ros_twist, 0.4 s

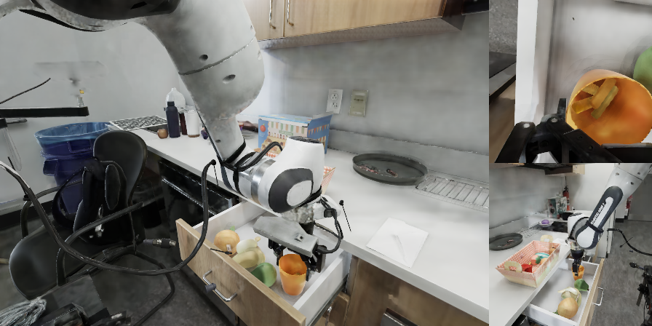R 575 -82 107, -2 0 -100, -14 99 1, 77. Camera 163 -341 587, 64 68 -36, 72 -69 -2

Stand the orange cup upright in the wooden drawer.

twist: {linear: {x: 0.000, y: 0.001, z: 0.000}, angular: {x: 0.00, y: 0.00, z: 0.00}}
gripper: {position: 0.037}
